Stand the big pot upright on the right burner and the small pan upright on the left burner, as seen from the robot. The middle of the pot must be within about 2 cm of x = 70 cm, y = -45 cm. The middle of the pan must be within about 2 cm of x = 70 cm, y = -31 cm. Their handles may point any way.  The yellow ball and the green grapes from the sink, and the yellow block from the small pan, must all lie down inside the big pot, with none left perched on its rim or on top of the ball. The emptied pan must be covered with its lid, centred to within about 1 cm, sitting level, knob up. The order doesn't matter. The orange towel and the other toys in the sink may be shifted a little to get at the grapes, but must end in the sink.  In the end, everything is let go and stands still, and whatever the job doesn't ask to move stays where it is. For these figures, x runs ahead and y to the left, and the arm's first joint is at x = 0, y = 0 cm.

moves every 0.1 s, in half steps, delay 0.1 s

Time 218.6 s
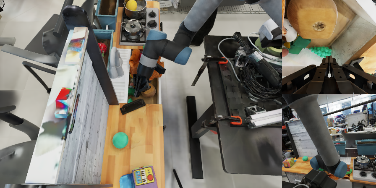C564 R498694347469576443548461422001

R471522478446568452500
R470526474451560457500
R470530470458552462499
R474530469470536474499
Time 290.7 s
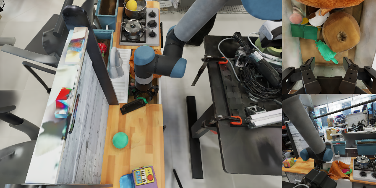C564 R507701345500599486600499497060

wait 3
R501514498
R499526497499500502500
R497534497499498504500
R497542495
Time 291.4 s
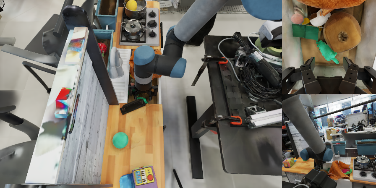C564 R507701345499599486600500497060

R498544493497498503500
R500544494
R502542494496500501500
R502540494
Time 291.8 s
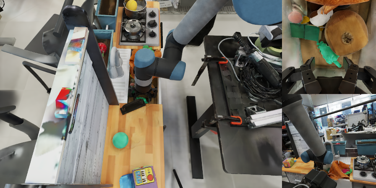C564 R506705345498599485600502498060

R503532497
R503524497
R504518499
R504514499
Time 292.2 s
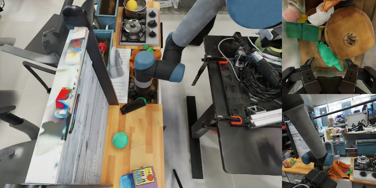C564 R506708344497599484600502498060

R504510499
R504510499
R504508501
R504506501
